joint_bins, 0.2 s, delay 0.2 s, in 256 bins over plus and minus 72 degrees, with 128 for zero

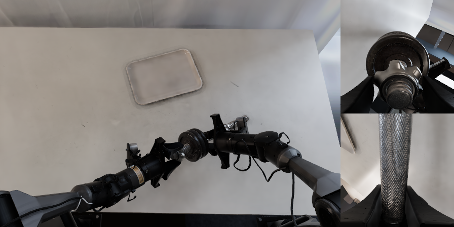R joints 14 89 -34 89 32 7, 264 -70 106, 30 66 -69, -80 -23 -56, 24. L joints -60 79 -18 -1 -33 -114, 204 12 155, 50 -75 -43, 55 -11 83, 54. Camera -14 21 930, 41 1 -91, 1 -100 -1

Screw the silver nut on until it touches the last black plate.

128 128 128 128 128 128 0 128 129 128 126 126 149 127
